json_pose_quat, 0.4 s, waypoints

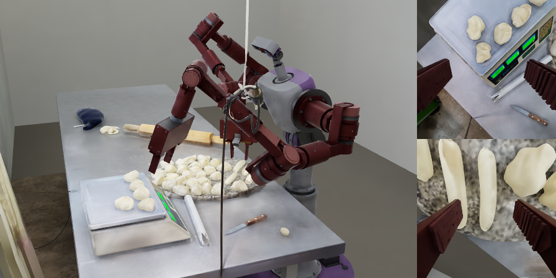R 220 -19 74, 0 1 -100, 74 -67 -1, 55. L 664 390 267, 26 -26 -93, -71 -71 0, 80. Camera 978 1677 827, -32 -88 -34, -94 34 0
{"right": {"position": [0.220, -0.019, 0.074], "rotation": [0.005, -0.914, -0.405, -0.002], "gripper": 0.055}, "left": {"position": [0.664, 0.390, 0.267], "rotation": [0.072, 0.907, -0.375, 0.175], "gripper": 0.080}}

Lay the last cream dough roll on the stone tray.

{"right": {"position": [0.220, -0.019, 0.080], "rotation": [0.005, -0.914, -0.405, -0.004], "gripper": 0.080}, "left": {"position": [0.667, 0.390, 0.268], "rotation": [0.072, 0.907, -0.374, 0.177]}}
